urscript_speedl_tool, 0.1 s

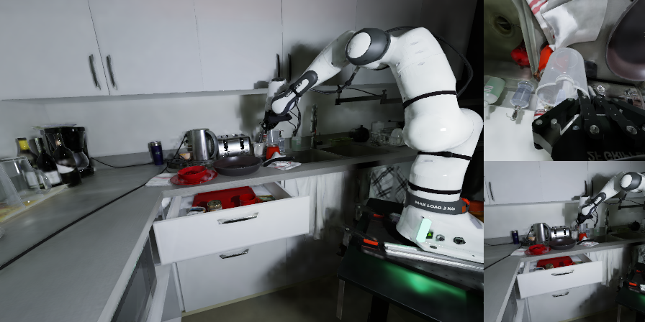R 155 123 1201, -12 84 53, -94 7 -33, 7. Camera 338, -2 24 97, 100 7 0

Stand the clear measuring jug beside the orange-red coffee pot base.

speedl(in_tool([-0.039, 0.097, 0.075, -0.32, -0.05, -0.50]), a=5)
rq_move(255)
